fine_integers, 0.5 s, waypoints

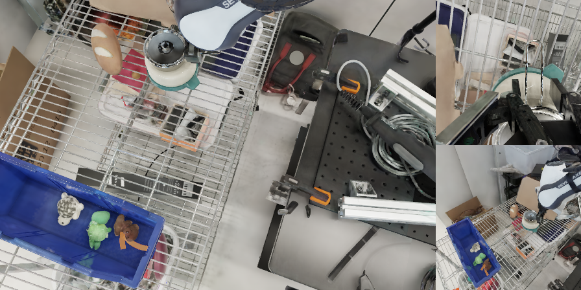R 640 -55 83, 0 1 -100, -33 95 1, 40. Camera 433 325 758, 11 -27 -96, -93 -38 0
64019,-5476,8282,5182,-30972,-158,3976

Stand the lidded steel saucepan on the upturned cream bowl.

63836,-5664,11612,5189,-30995,-49,3952
